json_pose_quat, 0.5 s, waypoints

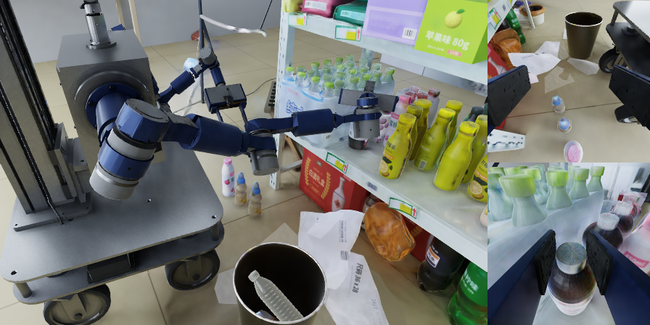R 770 -76 558, 64 68 -35, 73 -69 0, 31. L 405 201 401, -2 -87 -50, -100 3 0, 86. Camera 6 -865 998, 31 76 -56, 93 -38 0
{"right": {"position": [0.770, -0.076, 0.558], "rotation": [0.226, -0.754, -0.324, -0.524], "gripper": 0.031}, "left": {"position": [0.405, 0.201, 0.401], "rotation": [0.358, 0.604, -0.620, 0.349], "gripper": 0.086}}

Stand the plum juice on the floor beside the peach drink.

{"right": {"position": [0.623, -0.111, 0.661], "rotation": [0.225, -0.754, -0.321, -0.527], "gripper": 0.000}, "left": {"position": [0.405, 0.203, 0.399], "rotation": [0.357, 0.607, -0.619, 0.349], "gripper": 0.085}}
